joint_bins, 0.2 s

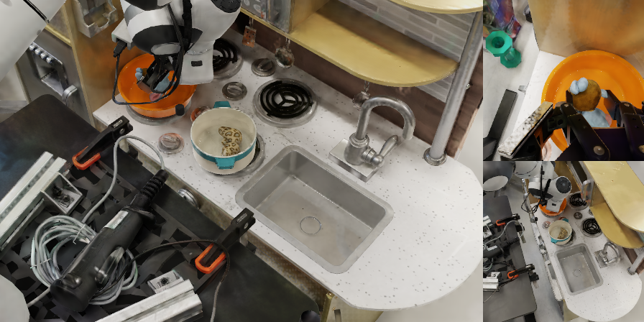R joints 3 65 22 -98 36 159 48, 540 317 83, -9 53 -84, 95 31 9, 46. Camera -21 -481 1035, 44 43 -79, 70 -71 0

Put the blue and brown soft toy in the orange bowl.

129 130 127 130 128 128 129 17
